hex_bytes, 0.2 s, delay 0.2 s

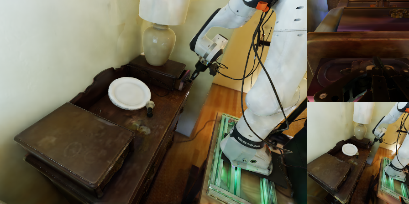R 319 547 922, -28 95 13, -43 -1 -90, 0. Camera 604, 6 64 77, 100 -9 0

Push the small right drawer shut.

785805825800800800FEB
